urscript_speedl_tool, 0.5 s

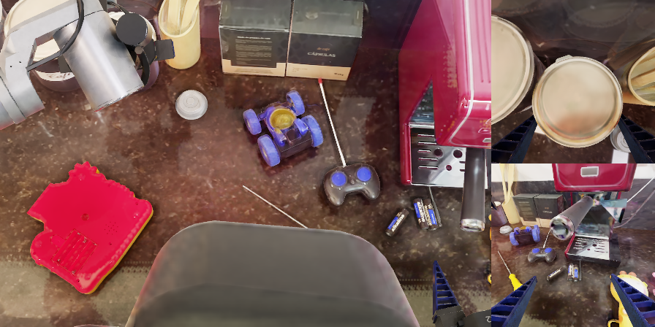R 313 808 155, -20 28 94, 98 1 21, 103. L -197 837 491, -9 84 53, 99 0 15, 103. Camera 931, 0 94 34, 100 0 0

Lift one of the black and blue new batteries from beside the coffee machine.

speedl(in_tool([-0.100, -0.012, 0.058, -0.46, -0.18, 0.05]), a=5) # right
rq_move(0) # right
speedl(in_tool([-0.001, 0.000, 0.000, 0.00, 0.00, 0.00]), a=5) # left
rq_move(0) # left
